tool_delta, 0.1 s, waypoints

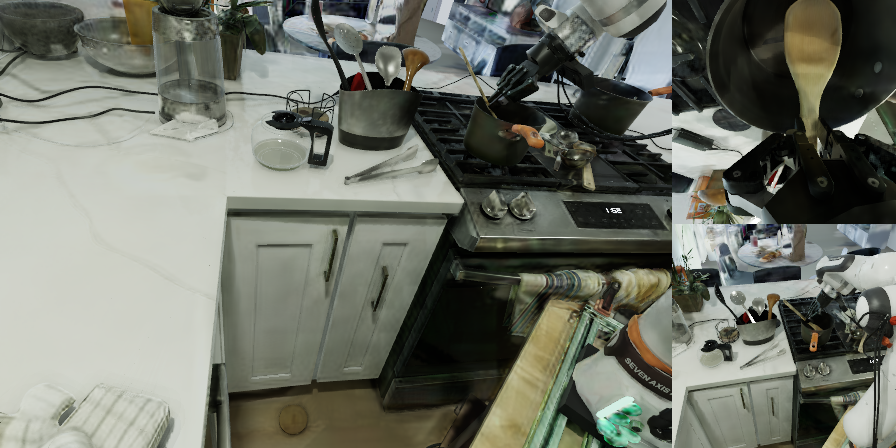R 416 290 871, -53 85 -1, -3 -3 -100, 22. Camera 445, 9 63 77, 99 -15 0

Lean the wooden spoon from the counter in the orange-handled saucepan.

R514490512502502499478
